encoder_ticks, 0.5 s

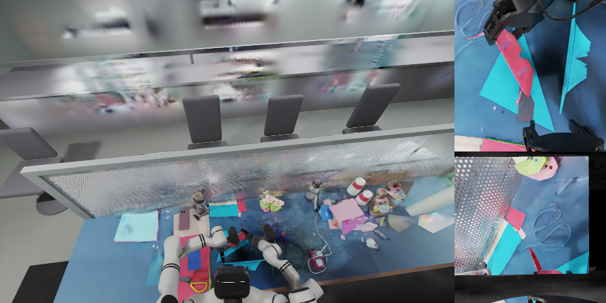R joints 13 114 -114 -87 -155 -45 258, 406 -97 61, 54 34 -77, -57 -52 -64, 55. L joints -64 -107 137 73 119 81 -174, 292 54 75, 0 0 -100, -98 -19 0, 65. Camera -44 3 1375, 67 -1 -74, -4 -100 -3
2191,3348,748,1062,284,1533,4980,55,1321,829,3604,2876,3400,2972,67,65

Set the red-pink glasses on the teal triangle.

2210,3365,708,1104,239,1572,5035,49,1321,829,3604,2876,3400,2972,67,65
